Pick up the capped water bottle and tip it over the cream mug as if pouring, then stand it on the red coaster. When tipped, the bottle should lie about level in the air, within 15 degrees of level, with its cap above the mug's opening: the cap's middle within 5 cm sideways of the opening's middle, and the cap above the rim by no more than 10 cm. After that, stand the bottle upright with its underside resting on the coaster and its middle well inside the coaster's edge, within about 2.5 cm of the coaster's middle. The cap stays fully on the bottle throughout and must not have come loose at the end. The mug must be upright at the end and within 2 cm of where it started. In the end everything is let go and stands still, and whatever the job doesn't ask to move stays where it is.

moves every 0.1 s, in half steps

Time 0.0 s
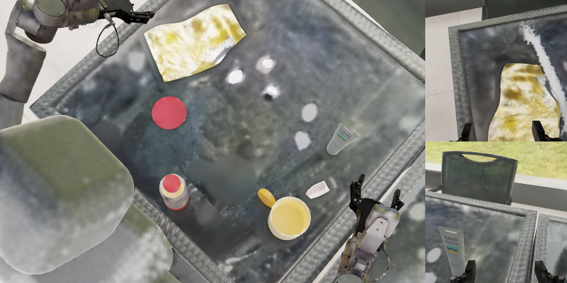C572 R590784315539529587591500459070e493775219 L463783424567558547556501417071e381774327

L505506479500508498500
L510512457501514496500
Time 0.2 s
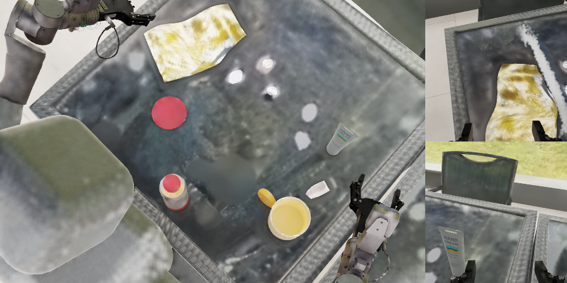C572 R590784315539529587591500459070e493775219 L464784421569557544553501415071e380774326

L512520439499520496500
L512520429499522496500
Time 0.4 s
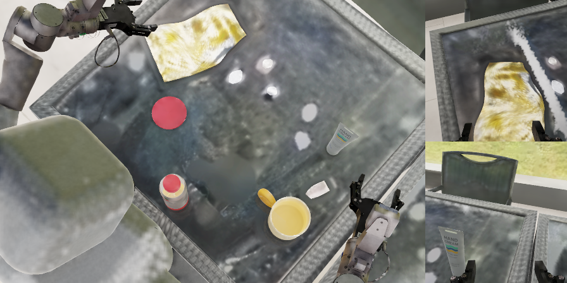C572 R590784315539529587591500459070e493775219 L466786415574555539547500412071e378773322

L511522427499522496500
L506514454499514498500
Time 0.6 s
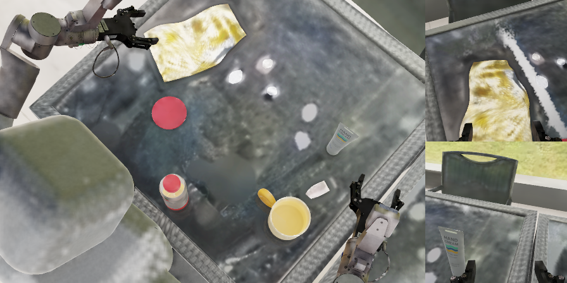C572 R590784315539529587591500459070e493775219 L467788409577555533540499409071e375772319

L505514454499514498500
L508514438499520494500
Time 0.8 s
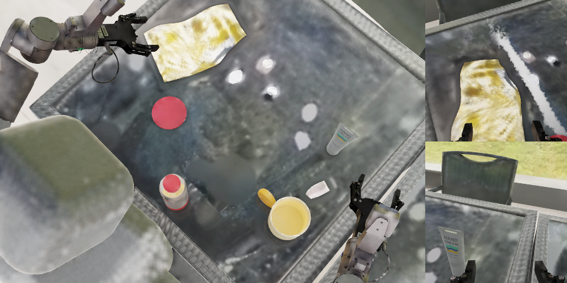C572 R590784315539529587591500459070e493775219 L468789404580553529535499406071e373771316

L507520426499524494500
L503514453499514498500
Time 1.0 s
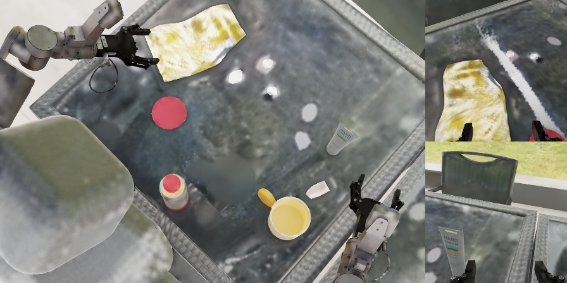C572 R590784315539529587591500459070e493775219 L468790397583552523528498404071e371770314

L503514453499514498500
L506514438499520494500
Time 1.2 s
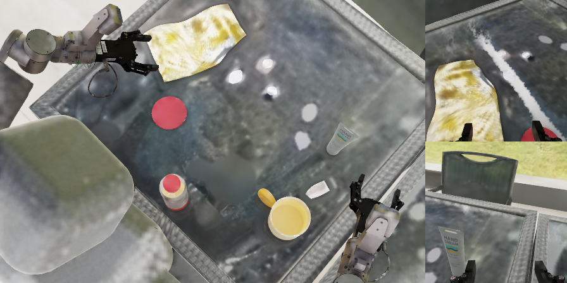C572 R590784315539529587591500459070e493775219 L469791393585550518522498403071e369769312

L505520423499524496500
L503514451499514498500
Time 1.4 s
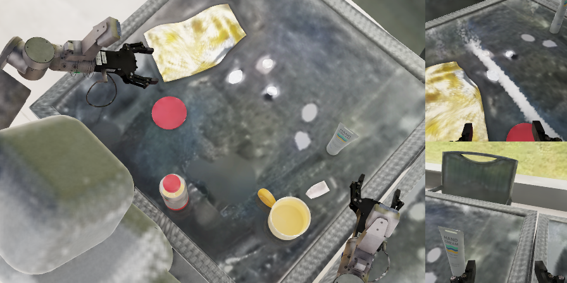C572 R590784315539529587591500459070e493775219 L469793386586549512515497401071e367767309

L501512451499516498500
L502510437499522494500
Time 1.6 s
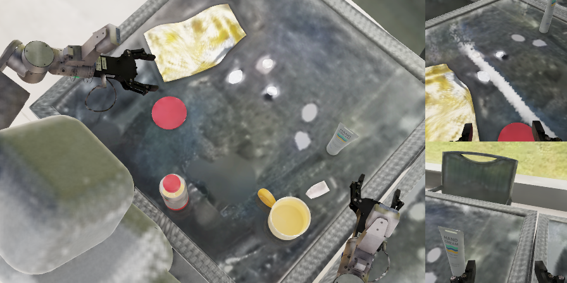C572 R590784315539529587591500459070e493775219 L470793381588547507509497400071e366766308

L499518424499524496500
L499514452499514498500
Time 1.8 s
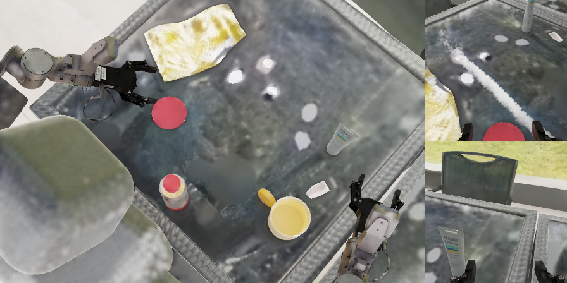C572 R590784315539529587591500459070e493775219 L470795375589546500502497400071e364765306

L497512452499516498500
L496512436499522496500
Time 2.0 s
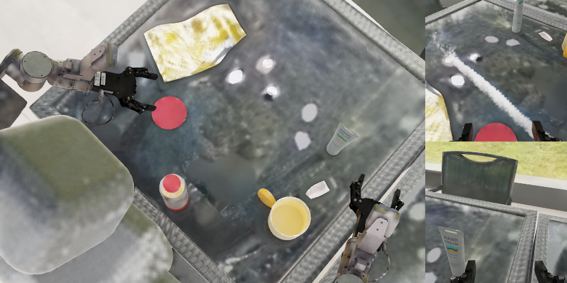C572 R590784315539529587591500459070e493775219 L470795370589544495495497400071e363764306

L495518423499524496500
L497512452499514498500e474478504
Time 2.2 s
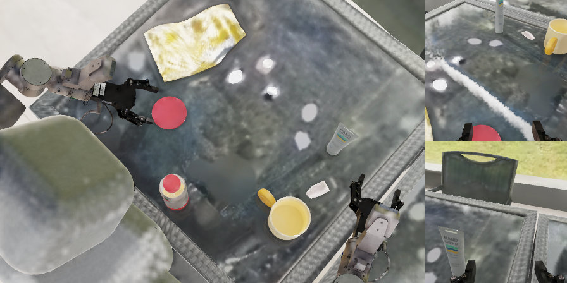C572 R590784315539529587591500459070e493775219 L470797363590543488488497401071e361762305

L495510452499514498500e471476510
L492512437501522496500
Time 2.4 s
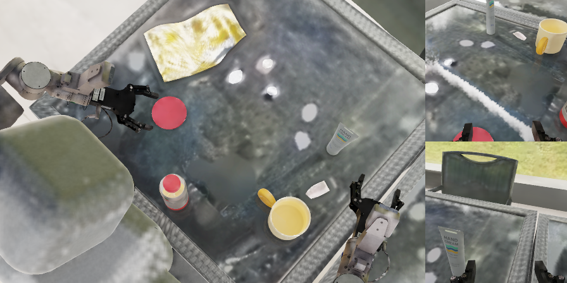C572 R590784315539529587591500459070e493775219 L469797358589542483483498402071e358760306

L491516422499526496500
L493510451499516498500
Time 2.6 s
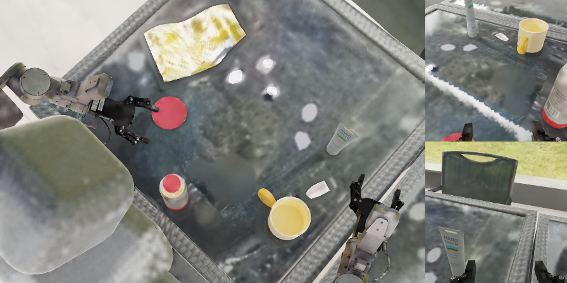C572 R590784315539529587591500459070e493775219 L469798352588540476475498403071e356758306

L491510451499516498500e474476515
L490510436499520496500e468472521
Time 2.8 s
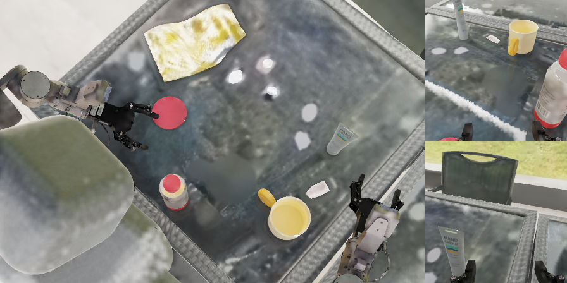C572 R590784315539529587591500459070e493775219 L468799347588539471469498405071e354756307

L486514427499524496500
L491508451499516498500
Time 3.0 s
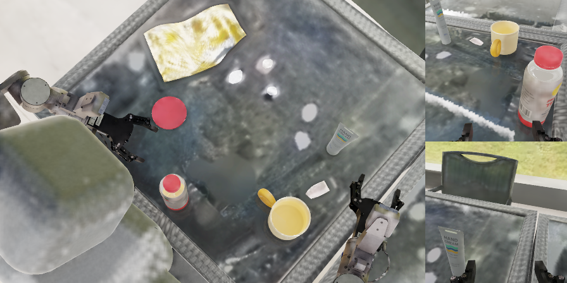C572 R590784315539529587591500459070e493775219 L467800340586537465462498407071e352754308

L491506461499512498500
L491506461500512498500e481478522
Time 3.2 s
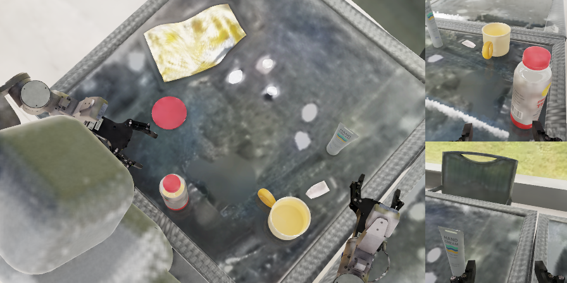C572 R590784315539529587591500459070e493775219 L466800337585536461459499409071e351753309

L490508463500512500500e477476528
L491506467500512500500
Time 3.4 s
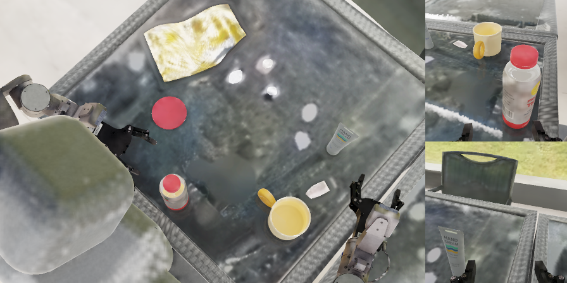C572 R590784315539529587591500459070e493775219 L466801333583536458455499411071e350751311

L493502476499508498500
L494504480499506498500
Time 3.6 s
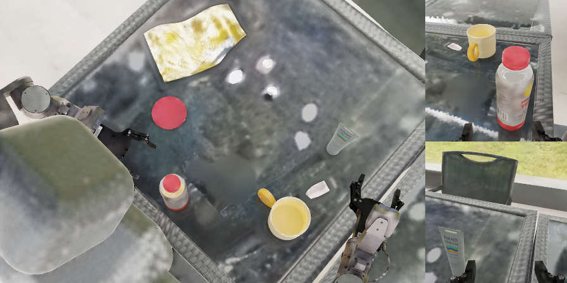C572 R590784315539529587591500459070e493775219 L465801331583535456453499412071e349751312

L496504483e489486520
L496502483500506500500e486484524
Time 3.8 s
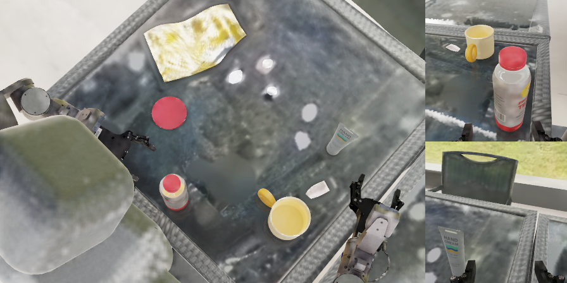C572 R590784315539529587591500459070e493775219 L465801330582535455452499412071e348750313

L494502482500508500500
L495500485
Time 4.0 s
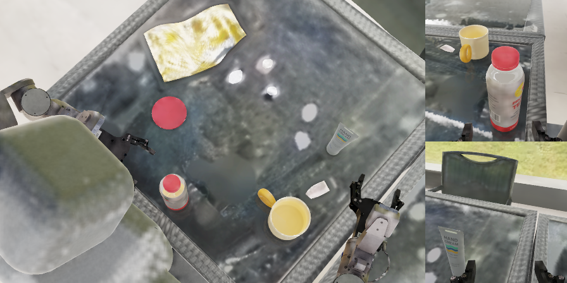C572 R590784315539529587591500459070e493775219 L464801328581534453450500413071e348749314

L498500489
L497502493e495494511
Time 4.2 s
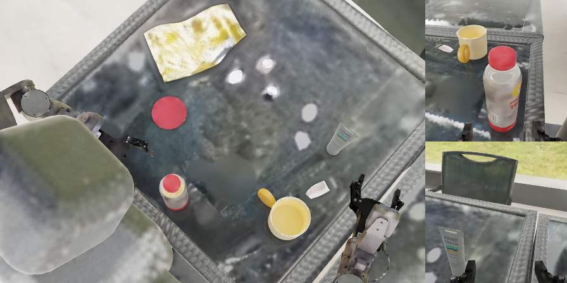C572 R590784315539529587591500459070e493775219 L464801328581534453450499413071e347749314

Le497496512
L499500496
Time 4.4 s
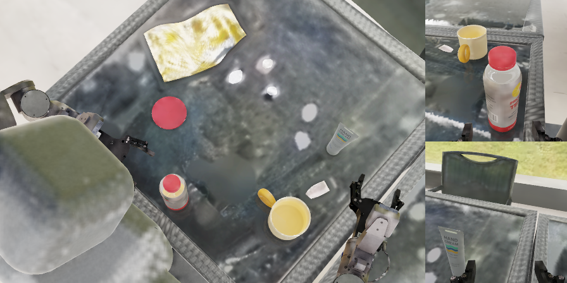C572 R590784315539529587591500459070e493775219 L464801328581534453450500413071e347748315

hold
hold
L520504484
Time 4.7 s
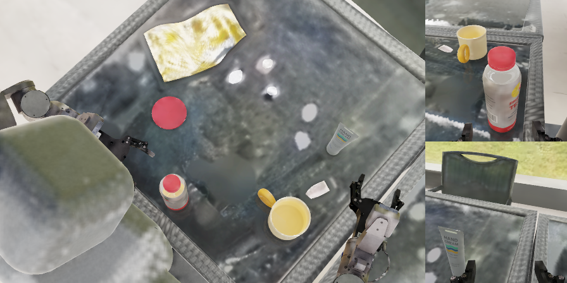C572 R590784315539529587591500459070e493775219 L464802327581535453450500413071e347749315

L539510472
L555514466
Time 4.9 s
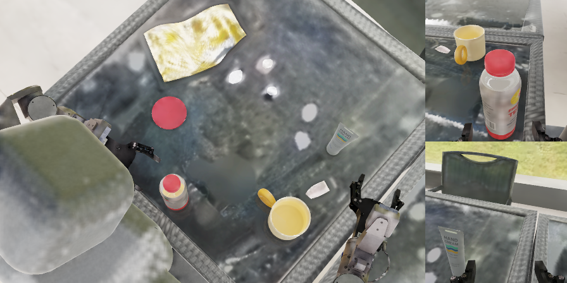C572 R590784315539529587591500459070e493775219 L469803324581535453450500414071e349751314

L561518465
L564520463
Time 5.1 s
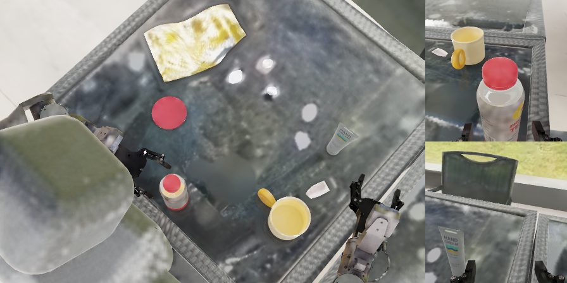C572 R590784315539529587591500459070e493775219 L475805320581535453450500414071e352755314

L540512476
L533510481
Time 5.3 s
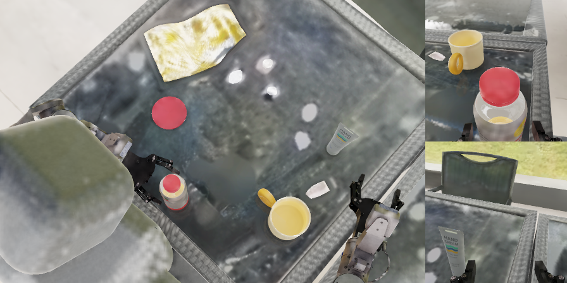C572 R590784315539529587591500459070e493775219 L478806318581534453450500414071e355758313

L537518482
L528510486
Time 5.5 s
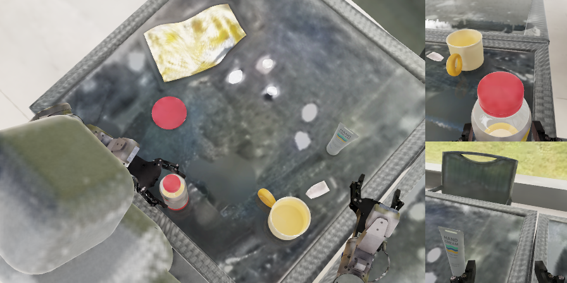C572 R590784315539529587591500459070e493775219 L482808316581534453450500414071e357760312

L511502496500502500460
L501502502500502500460
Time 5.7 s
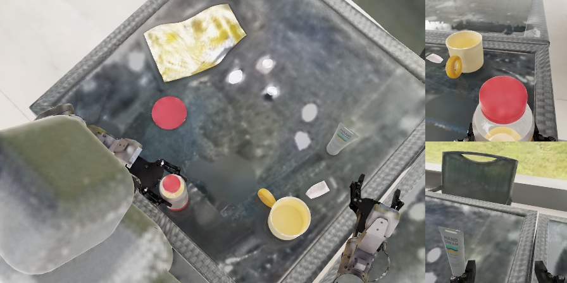C572 R590784315539529587591500459070e493775219 L483808316581534452449500414059e358761313

L500502502500500500460
L500502502500500500460
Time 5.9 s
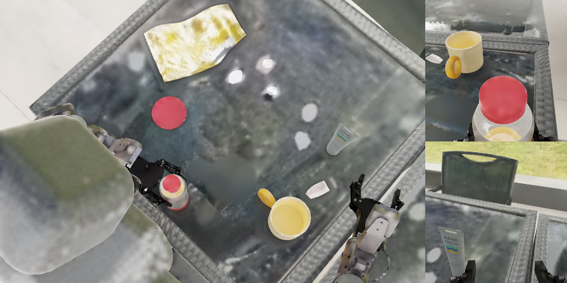C572 R590784315539529587591500459070e493775219 L483808316581534452449500414059e358761313

L500502502500500500460
L500490502
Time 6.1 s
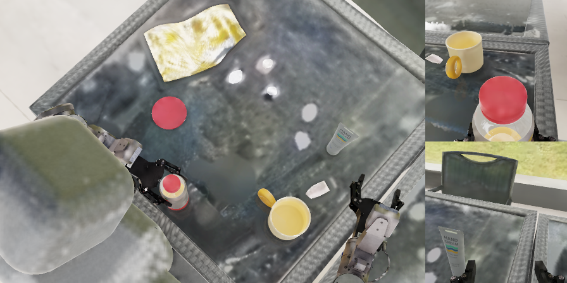C572 R590784315539529587591500459070e493775219 L483808316581534452449500414059e358761313

L500476500
L500450500
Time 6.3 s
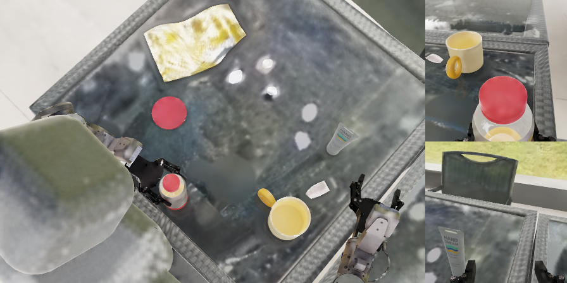C572 R590784315539529587591500459070e493775219 L482806316581535452449499414059e357760313

L502432500
L502454500
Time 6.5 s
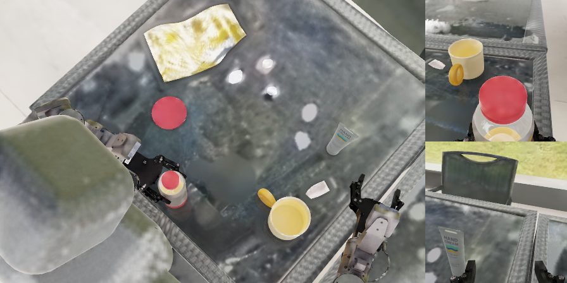C572 R590784315539529587591500459070e493775219 L482800316581535452449499414059e356759313

L502480499
L500496500
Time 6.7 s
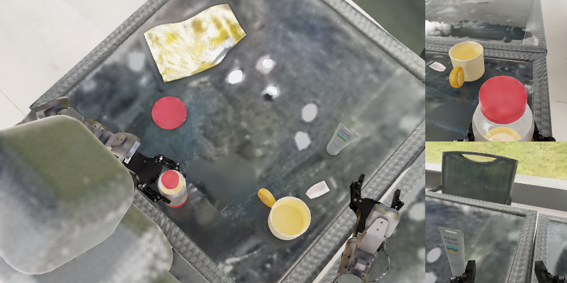C572 R590784315539529587591500459070e493775219 L482799316581534452449499414059e356758313

L500494500
L500494500
L500494500
hold
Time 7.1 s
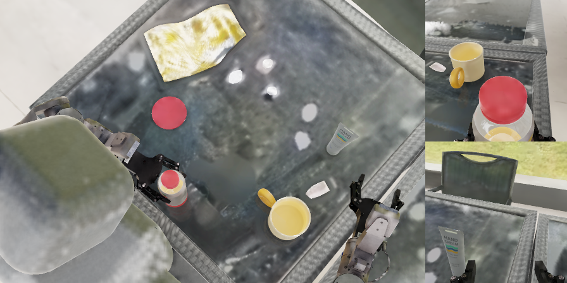C572 R590784315539529587591500459070e493775219 L482798316581534452449500414059e356759313

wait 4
L521494507508500500490
L540490515516500500490
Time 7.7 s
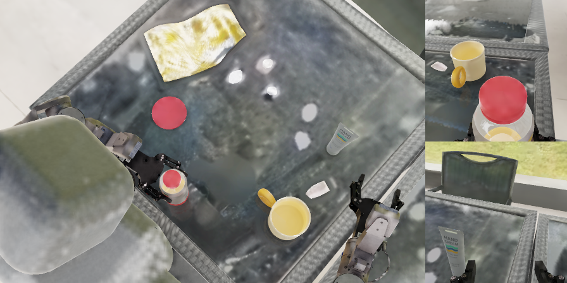C572 R590784315539529587591500459070e493775219 L484798317580537453449503414059e357760314

L561482520524500495490
L571480521528500494490
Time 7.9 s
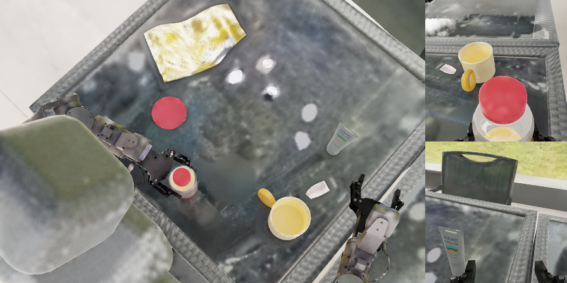C572 R590784315539529587591500459070e493775219 L490797319581540457449511415059e361763316

L568480518524500495490
L569482514524502495490
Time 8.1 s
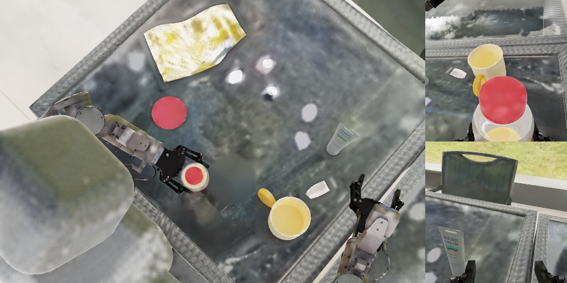C572 R590784315539529587591500459070e493775219 L497796321581543460449519416059e365766319

L575488513530502497490
L566490509526502496490
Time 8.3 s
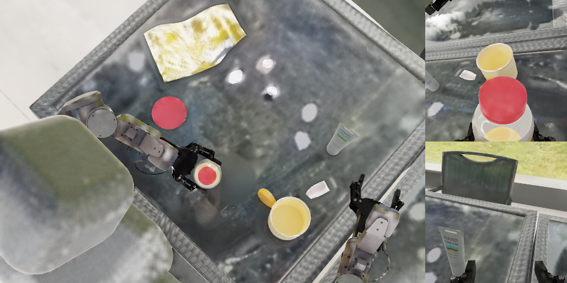C572 R590784315539529587591500459070e493775219 L503795322581546464448528419059e371770321

L565490505524502495490
L570496506530500497490
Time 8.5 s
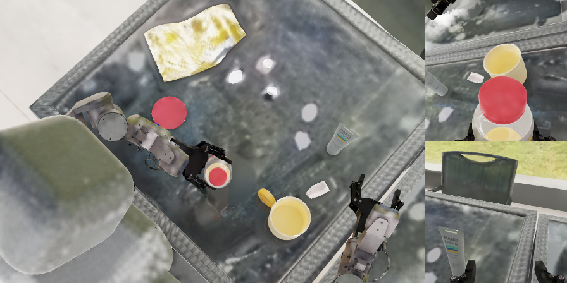C572 R590784315539529587591500459070e493775219 L509795323581549469448536422059e376772323

L561494504524500495490
L562496500524502495490
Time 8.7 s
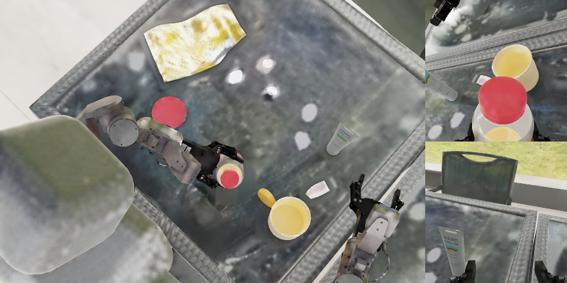C572 R590784315539529587591500459070e493775219 L515795324582550473449544426059e381774325

L569504502531500497490
L554498496521500497490
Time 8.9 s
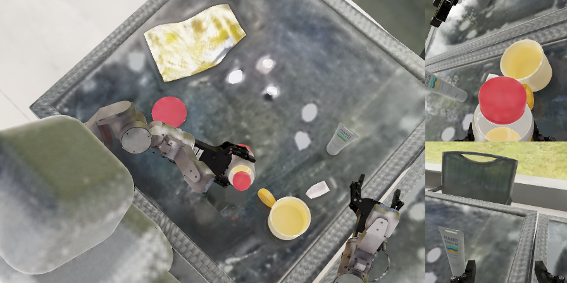C572 R590784315539529587591500459070e493775219 L521795324582552478449551431059e386776326

L555498492523502497490
L566506499533502497490
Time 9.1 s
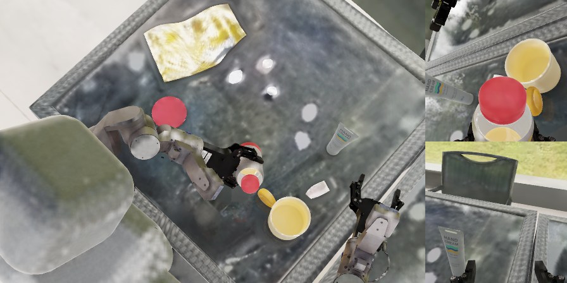C572 R590784315539529587591500459070e493775219 L527796324583554483449558437059e391777327

L548500495521502497490
L545502494521502497490
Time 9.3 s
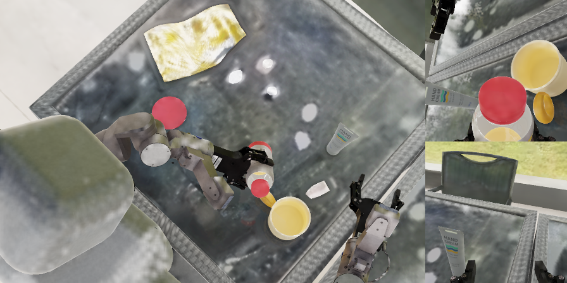C572 R590784315539529587591500459070e493775219 L531796323583554487449564442059e396778329

L556508499534500496490
L564506490538502494490
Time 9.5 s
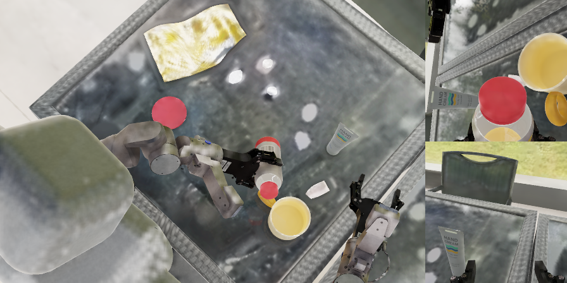C572 R590784315539529587591500459070e493775219 L537797324584554494450571451059e400778329

L557506486536502496490
L537504490523502497490
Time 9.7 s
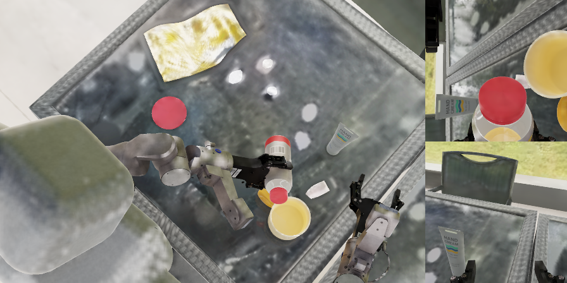C572 R590784315539529587591500459070e493775219 L541798322584554499451577459059e405778330

L531502491521502499490
L531502497525500498490
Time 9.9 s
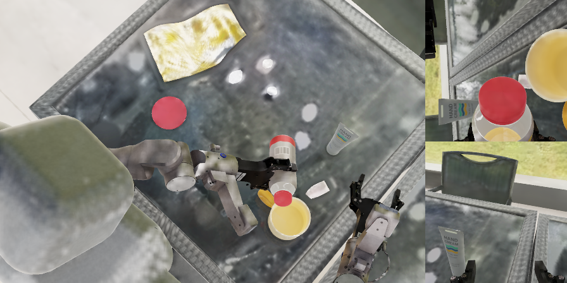C572 R590784315539529587591500459070e493775219 L544798322584553503451580466059e408778330

L530502493523500497490
L519500496513500497490e521496517
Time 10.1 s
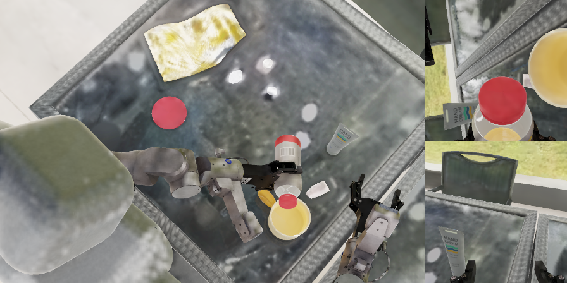C572 R590784315539529587591500459070e493775219 L546799321585552506451582471059e410778331

L515500497513500497490e518494521
L516500502521500497490
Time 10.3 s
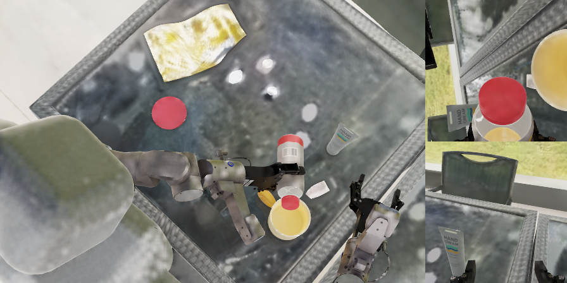C572 R590784315539529587591500459070e493775219 L548799322585551509452584475059e412777333

L515502497521502499490
L517498496519502498490
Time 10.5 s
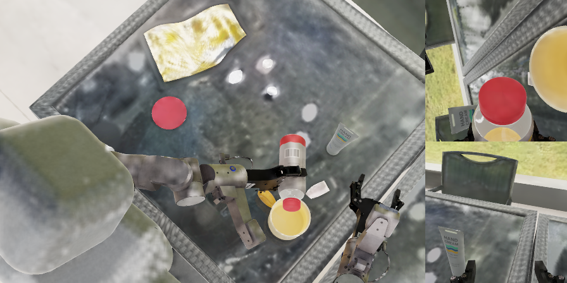C572 R590784315539529587591500459070e493775219 L549799321586550512452586482059e413777333

L513498499513500497490
L511498498521500497490
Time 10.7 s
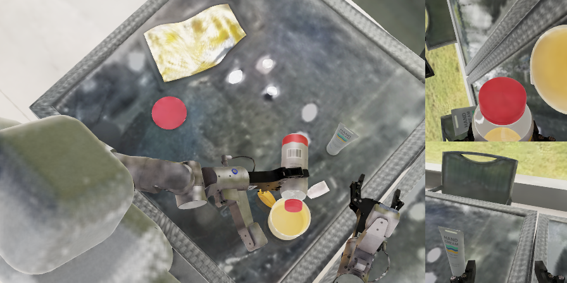C572 R590784315539529587591500459070e493775219 L550800321586549515453587487059e415777334

L513498499534500496490e523492518
L512498494521502497490e519494515
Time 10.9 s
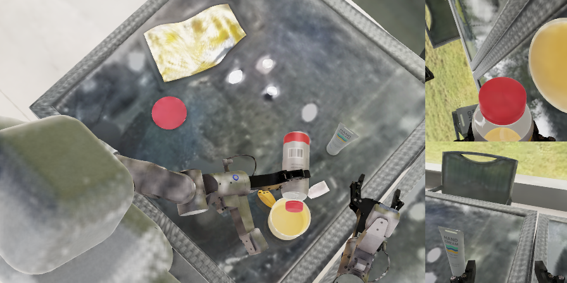C572 R590784315539529587591500459070e493775219 L551800321586547520453588495059e416776335

L507496496509502498490
L504494501
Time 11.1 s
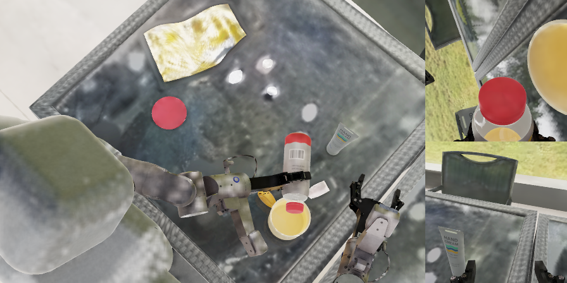C572 R590784315539529587591500459070e493775219 L551800321586546520453588497059e417776335

L504494501
L504496501
L504496501
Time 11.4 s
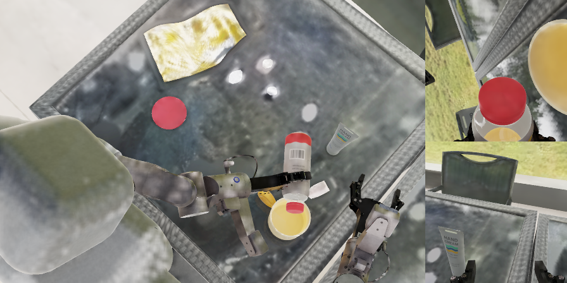C572 R590784315539529587591500459070e493775219 L551800321586546520454589497059e417776335

L502496500
hold
